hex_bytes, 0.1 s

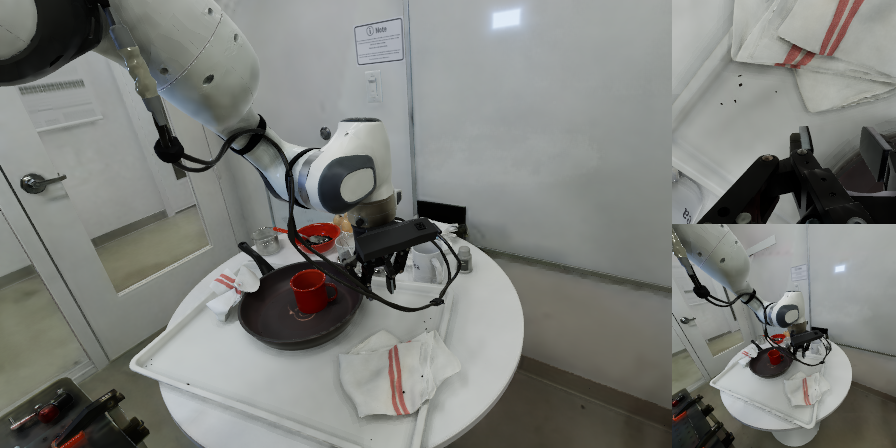R 24 445 584, 0 100 0, -95 0 -31, 42. Camera 584, -6 43 90, 99 15 0

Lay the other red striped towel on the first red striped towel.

9087837F98017FB85C86C
